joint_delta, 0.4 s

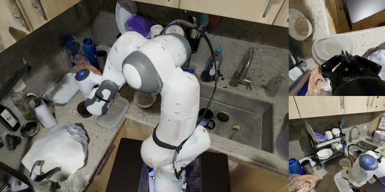R joints 27 8 29 -142 -29 148 14, 278 390 114, 17 -7 -98, -90 40 -19, 10. Camera -328 55 997, 65 11 -75, 16 -99 -1

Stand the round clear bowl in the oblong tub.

R510564480522441521551490
